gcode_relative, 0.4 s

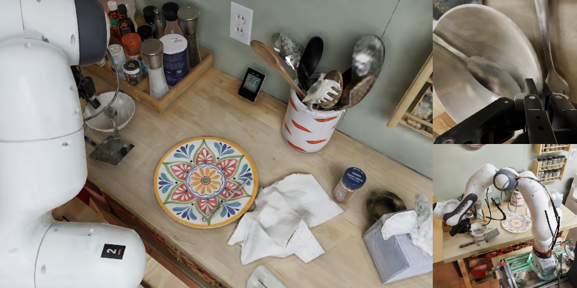R 351 417 40, 6 -53 -85, -10 84 -53, 6. Camera 15 -271 821, 46 34 -82, 60 -80 1

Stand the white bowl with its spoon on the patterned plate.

G91 G1 X0.6 Y-5.1 Z37.1 A0.0 B0.0 C0.0 S0.0
